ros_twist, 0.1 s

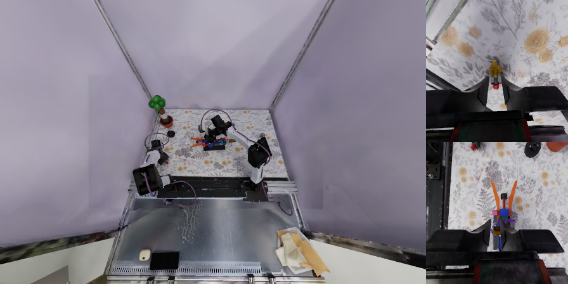R 306 49 159, -4 76 -65, 100 7 1, 24. L 194 391 21, 21 29 -93, 81 -59 0, 31. Camera -175 -4 972, 50 0 -87, 1 -100 0

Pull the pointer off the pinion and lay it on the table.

right_twist: {linear: {x: 0.000, y: 0.000, z: 0.000}, angular: {x: 0.00, y: 0.00, z: 0.00}}
right_gripper: {position: 0.023}
left_twist: {linear: {x: 0.000, y: 0.000, z: 0.000}, angular: {x: 0.00, y: 0.00, z: 0.00}}
left_gripper: {position: 0.000}
